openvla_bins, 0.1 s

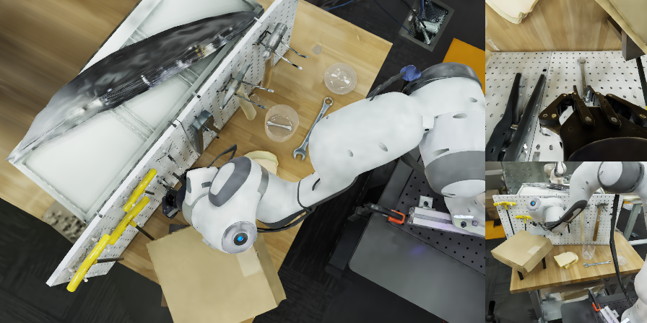R -166 51 1226, -47 -25 85, -63 77 -11, 29. Camera 1410, 0 -16 -99

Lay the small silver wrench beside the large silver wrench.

127 128 129 128 128 128 85
